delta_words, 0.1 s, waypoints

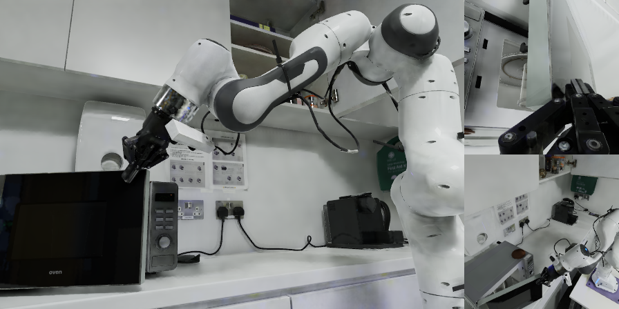R -222 -118 594, -61 73 30, -44 0 -90, 0. Camera 119, 1 -26 97, 100 4 0

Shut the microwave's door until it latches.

R right 5 down 3 away 43 tipaway 1 cw 7 tipleft 2 close 1
